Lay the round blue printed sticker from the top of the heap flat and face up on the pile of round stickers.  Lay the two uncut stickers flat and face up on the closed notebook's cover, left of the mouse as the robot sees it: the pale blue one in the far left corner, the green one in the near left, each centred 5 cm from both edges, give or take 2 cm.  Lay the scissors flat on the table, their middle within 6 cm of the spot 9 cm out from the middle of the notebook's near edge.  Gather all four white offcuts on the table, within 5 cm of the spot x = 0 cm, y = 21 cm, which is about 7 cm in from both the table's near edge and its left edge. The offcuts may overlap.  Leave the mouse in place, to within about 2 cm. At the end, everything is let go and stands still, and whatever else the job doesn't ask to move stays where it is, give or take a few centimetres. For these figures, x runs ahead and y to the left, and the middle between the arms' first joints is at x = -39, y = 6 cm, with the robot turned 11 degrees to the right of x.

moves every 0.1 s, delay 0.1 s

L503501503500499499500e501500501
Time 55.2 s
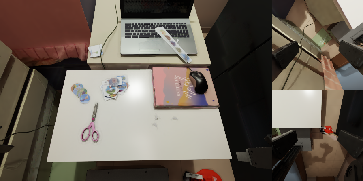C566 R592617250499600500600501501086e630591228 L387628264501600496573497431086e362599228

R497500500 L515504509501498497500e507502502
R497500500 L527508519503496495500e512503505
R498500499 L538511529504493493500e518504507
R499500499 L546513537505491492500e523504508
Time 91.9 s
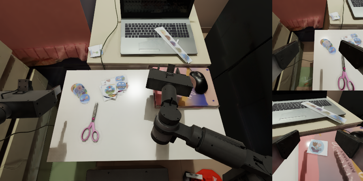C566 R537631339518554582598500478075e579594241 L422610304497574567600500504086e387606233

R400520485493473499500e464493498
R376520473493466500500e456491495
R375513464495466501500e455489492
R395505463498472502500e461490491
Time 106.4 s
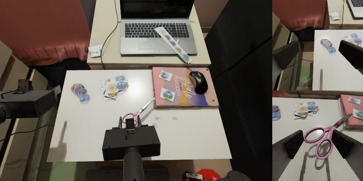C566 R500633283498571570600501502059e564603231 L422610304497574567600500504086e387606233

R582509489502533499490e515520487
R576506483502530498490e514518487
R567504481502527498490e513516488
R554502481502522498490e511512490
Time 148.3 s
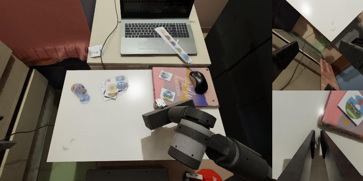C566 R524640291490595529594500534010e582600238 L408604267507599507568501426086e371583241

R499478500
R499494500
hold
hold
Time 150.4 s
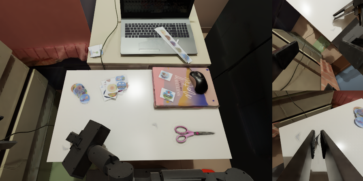C566 R438642267432565532543501590010e559595234 L408604267507599507568501426086e371583241

R487500487502495502491e495500498
R495500495e497499499
R498500499
hold
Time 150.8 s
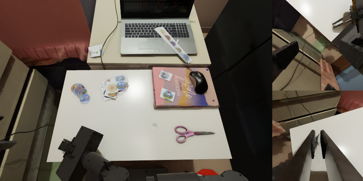C566 R433642262428563529537500593009e557595233 L408604267507599507568501426086e371583241

hold
hold
R500504499
R500508500
R500506500500500500514
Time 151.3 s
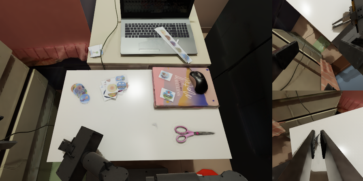C566 R433643262428563529537500593009e556595233 L408604267507599507568501426086e371583241

R500501500500500500512
hold
hold
hold
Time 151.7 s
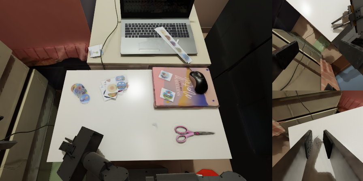C566 R433644262428563529537500593022e556596232 L408604267507599507568501426086e371583241

hold
R500476500500500500509
R500452500500500500509
R500465501
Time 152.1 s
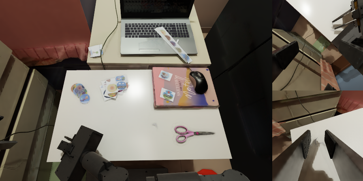C566 R433638262428563529537500593029e556594234 L408604267507599507568501426086e371583241

R500486500e498504497
R500495500e498509494
hold
hold
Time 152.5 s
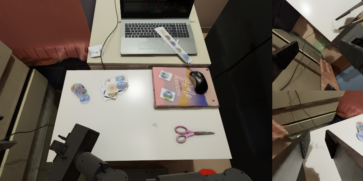C566 R433630261428563529537500593030e556592235 L408604267507599507568501426086e371583241

hold
R510505505499501498500e505501502
R535515520497504494500e519501508
R567525536494508489500e537500515
R595529543492510484500e552498517
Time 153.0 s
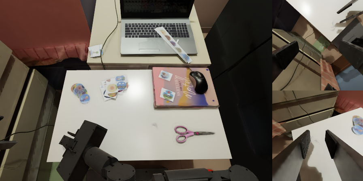C566 R444635267433568530541500591030e562592237 L408604267507599507568501426086e371583241

R612526538491510482500e562496515
R622520528490510482500e568494511
R619512516490508484500e568491504
R605505505491505487500e561490499
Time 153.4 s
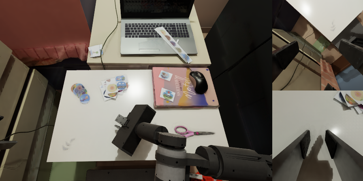C566 R491644281457586527553500585030e586590242 L408604267507599507568501426086e371583241

R582501498493504490500e547491496
R549498496496502494500e527494496
R518499498498501497500e510498498
R504500500
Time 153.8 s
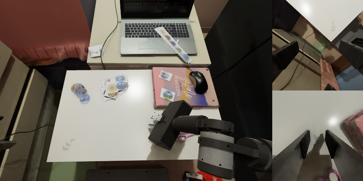C566 R520645282470593521557500582030e604587242 L408604267507599507568501426086e371583241

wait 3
R500501500
R500502500500499500500
R500502500
R500502499e497513495
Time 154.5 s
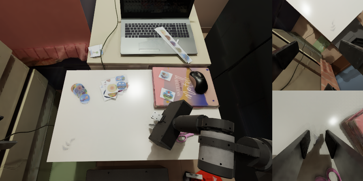C566 R520645281471593520556500583030e604587242 L408604267507599507568501426086e371583241

R500503499e496515494
R500503499500499500500
R500502500
R500502500
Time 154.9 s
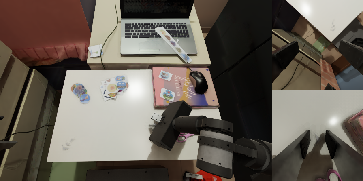C566 R520646281470593520556500583030e603591240 L408604267507599507568501426086e371583241

R500502500
R500503500e499507497
R500503500e499508496
hold
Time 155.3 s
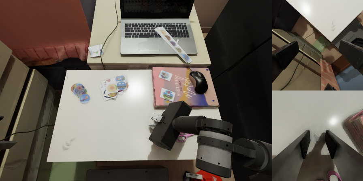C566 R520647281470593520556500583030e603592240 L408604267507599507568501426086e371583241

R500501500
R500502500
R500502500
R500502500
hold
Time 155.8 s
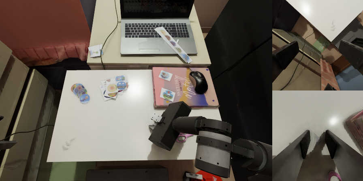C566 R520648281470593520556500583030e603593239 L408604267507599507568501426086e371583241

R500502500
R500503500
R500502500
R500500500
